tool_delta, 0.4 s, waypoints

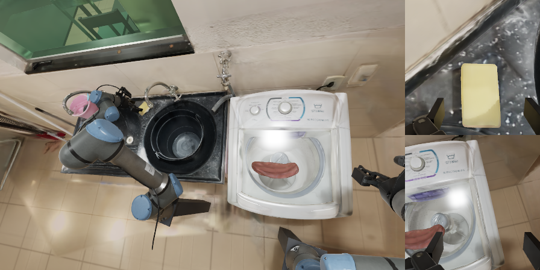R 318 682 82, 14 87 48, 95 2 -31, 87. L -756 1052 624, 24 94 24, 71 0 -71, 87. Camera 1120, -26 91 32, 96 28 0

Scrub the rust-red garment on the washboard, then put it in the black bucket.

R500501500499500500501 L491603458500493511499
